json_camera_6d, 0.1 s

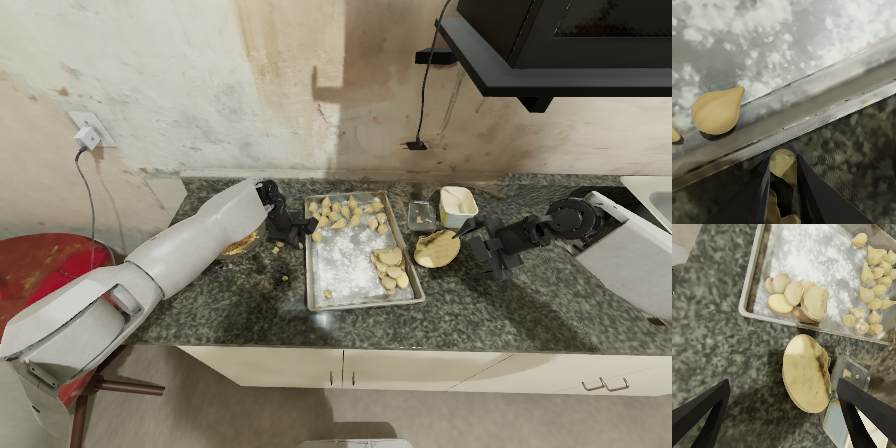R 293 71 609, -48 39 78, -28 -92 29, 89. L -117 62 824, 34 68 65, -33 73 -59, 21. Base. Head 0 50. Camera 691, -1 -64 -77
{"right": {"position": [0.293, 0.071, 0.609], "rotation": [-0.831, 0.081, -0.550, -0.279, -0.917, 0.287], "gripper": 0.089}, "left": {"position": [-0.117, 0.062, 0.824], "rotation": [0.881, 0.017, -0.472, -0.333, 0.732, -0.595], "gripper": 0.021}, "base": [0.000, 0.000, 0.000], "head": [0.000, 0.875]}

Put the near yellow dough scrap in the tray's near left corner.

{"right": {"position": [0.293, 0.071, 0.609], "rotation": [-0.832, 0.081, -0.550, -0.278, -0.917, 0.286], "gripper": 0.089}, "left": {"position": [-0.117, 0.053, 0.806], "rotation": [0.882, 0.019, -0.471, -0.336, 0.724, -0.602], "gripper": 0.017}, "base": [0.000, 0.000, 0.000], "head": [0.000, 0.877]}
